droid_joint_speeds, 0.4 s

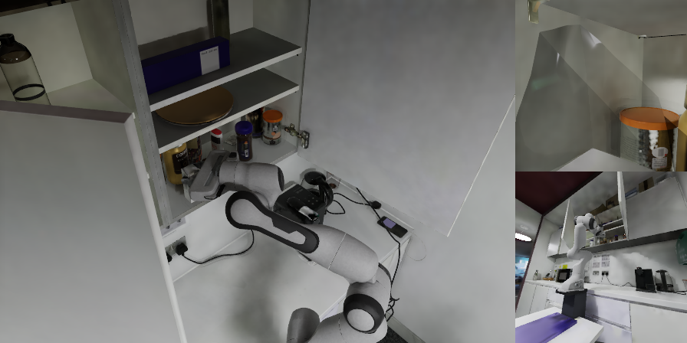R joints 41 -42 -22 -120 26 158 4, 462 69 817, 81 58 -13, 58 -81 1, 51. Camera -359 496 1584, 58 -49 -64, -65 -76 0

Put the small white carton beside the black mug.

[-0.85, -0.16, 0.90, -0.28, -0.19, 0.20, 0.84, 0.43]
